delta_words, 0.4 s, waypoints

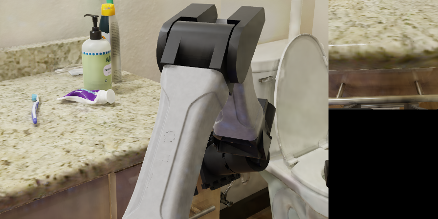R 55 463 850, -57 43 70, 78 1 62, 74. Camera 360, 0 34 94, 100 0 0

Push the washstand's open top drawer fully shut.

R left 30 down 2 away 24 tipaway 1 ccw 1 tipleft 1
